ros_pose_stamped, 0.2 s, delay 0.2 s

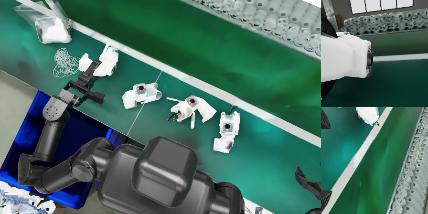R 269 -537 619, 70 42 -58, 52 -85 0, 94. L 403 460 490, 91 -8 -40, -39 12 -91, 64. Camera 85 20 1554, 20 7 -98, 34 -94 0
right_pose: {position: {x: 0.2689, y: -0.5371, z: 0.6195}, orientation: {x: -0.854, y: -0.242, z: -0.443, w: 0.123}}
right_gripper: {position: 0.0944}
left_pose: {position: {x: 0.4030, y: 0.4601, z: 0.4903}, orientation: {x: -0.539, y: 0.641, z: -0.387, w: 0.386}}
left_gripper: {position: 0.0636}

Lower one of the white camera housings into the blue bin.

left_pose: {position: {x: 0.4024, y: 0.4701, z: 0.4891}, orientation: {x: -0.435, y: 0.698, z: -0.325, w: 0.467}}
left_gripper: {position: 0.0229}
